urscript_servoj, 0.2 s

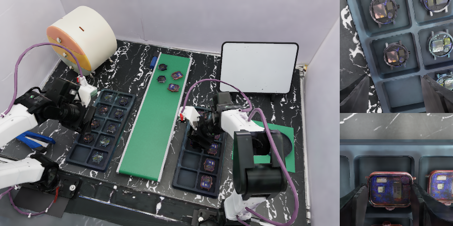R joints 16 92 51 -35 -38 -68, 266 -149 38, 2 64 -77, 100 -1 1, 44. L joints -17 54 41 -49 -2 -3, 195 248 98, 47 -10 -88, -22 -98 -1, 54. Camera -192 -159 888, 54 13 -83, 23 -97 0
servoj([0.2815, 1.6067, 0.8851, -0.6073, -0.6703, -1.1815]) # right
rq_move(129) # right
servoj([-0.2951, 0.9492, 0.7241, -0.8532, -0.0357, -0.0588]) # left
rq_move(102) # left

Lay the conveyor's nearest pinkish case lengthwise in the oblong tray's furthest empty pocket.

servoj([0.2820, 1.6284, 0.8696, -0.5957, -0.6716, -1.1865]) # right
rq_move(189) # right
rq_move(100) # left
